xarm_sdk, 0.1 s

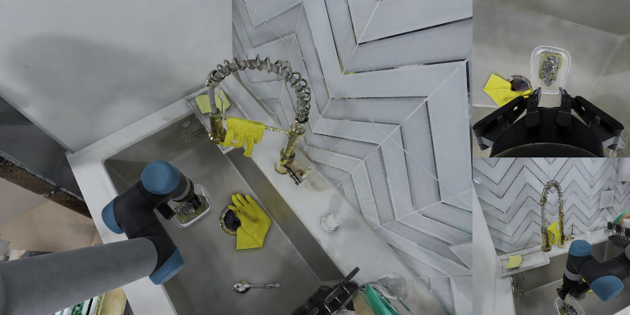R 598 26 -86, 18 5 -98, 9 99 7, 40. Camera 487 -257 727, 35 28 -89, 64 -77 0
arm.set_servo_cartesian([597.7, 25.9, -85.8, 176.2, 9.9, 174.5])
arm.set_gripper_position(400)

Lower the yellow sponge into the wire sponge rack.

arm.set_servo_cartesian([607.7, 35.7, -72.9, 174.1, 14.1, 174.1])
arm.set_gripper_position(401)
